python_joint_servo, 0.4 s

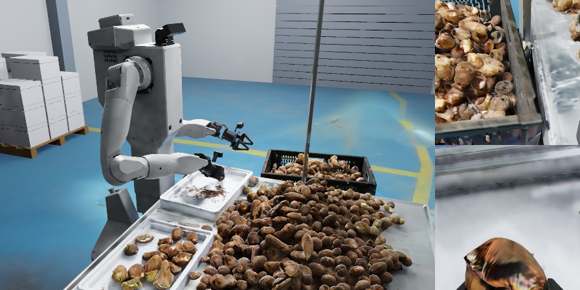R joints -17 -43 67 111 -24 -28 12, 349 63 49, 21 74 -64, 96 -27 0, 48. L joints -30 4 4 -125 4 25 0, 450 263 160, 93 2 -36, 1 -100 -3, 89. Camera 967 -1651 886, -32 88 -34, 94 34 0
right.servo_j([-0.302, -0.743, 1.172, 1.943, -0.418, -0.494, 0.212])
right.gripper.move(0.048)
left.servo_j([-0.529, 0.075, 0.065, -2.179, 0.069, 0.444, 0.002])
left.gripper.move(0.089)

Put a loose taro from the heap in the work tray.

right.servo_j([-0.300, -0.742, 1.173, 1.943, -0.419, -0.491, 0.217])
right.gripper.move(0.004)
left.servo_j([-0.535, 0.078, 0.070, -2.180, 0.073, 0.438, 0.006])
